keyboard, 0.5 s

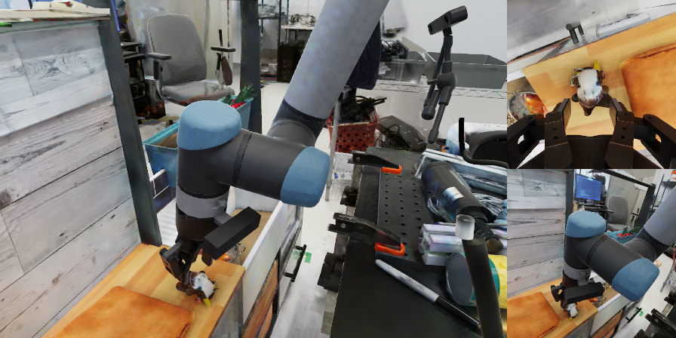R -101 409 440, -16 97 18, -64 3 -77, 46. Camera 587, 0 45 89, 100 0 0

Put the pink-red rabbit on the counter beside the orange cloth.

> d6 r15 w83 k2 q25 j3 x6
